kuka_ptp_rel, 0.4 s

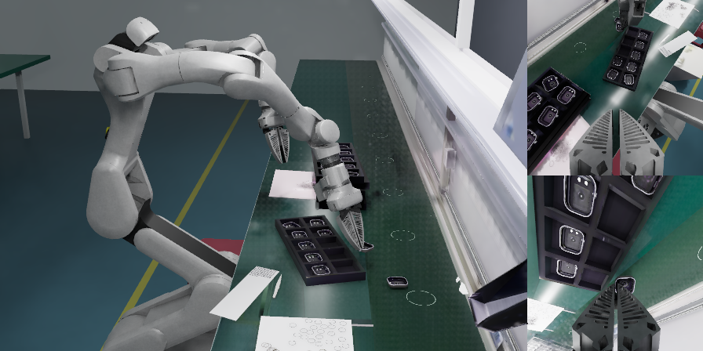R joints 31 -5 -140 -76 17 -26 49, 644 -136 71, 35 -28 -89, 73 68 7, 2. L joints 72 86 -13 -135 -66 77 -31, 394 256 191, 23 -29 -93, -78 -62 0, 13. Camera 542 -1766 870, -10 93 -34, 99 10 0

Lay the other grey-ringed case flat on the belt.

R: PTP_REL {A1 -0.35, A2 -3.20, A3 -4.07, A4 3.38, A5 -10.80, A6 14.55, A7 -7.45}
R: GRIP(0.0)
L: GRIP(14.3)
